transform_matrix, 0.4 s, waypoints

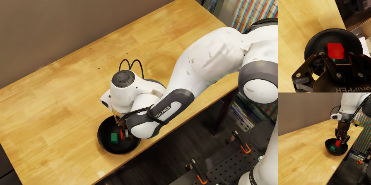R 421 301 75, -1 0 -100, -91 41 1, 40. Camera -84 556 1181, 48 -29 -83, -52 -86 0
matrix: -0.410 -0.912 -0.005 0.421 -0.912 0.410 0.002 0.301 0.001 0.006 -1.000 0.075; gripper: 0.040

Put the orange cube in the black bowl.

matrix: -0.429 -0.903 -0.004 0.424 -0.903 0.429 0.005 0.306 -0.003 0.005 -1.000 0.043; gripper: 0.001
